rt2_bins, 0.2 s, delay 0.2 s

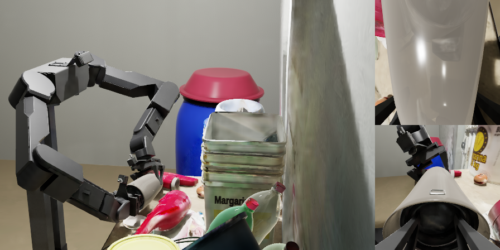R 339 -153 74, 8 99 -13, 100 -8 -1, 48. L 350 -1 52, 41 -47 -78, -87 3 -48, 78. Camera 956 -1675 882, -25 91 -31, 96 27 0

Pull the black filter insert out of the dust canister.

0 127 122 129 127 128 128 131 129 131 127 128 128 128 159
